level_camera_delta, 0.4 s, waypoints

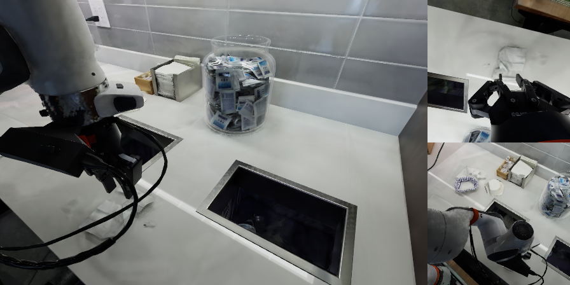R -190 326 274, 4 100 -3, -94 5 34, 44. Camera 381, -1 61 79, 100 1 0

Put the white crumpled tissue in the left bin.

R458502499500512495501
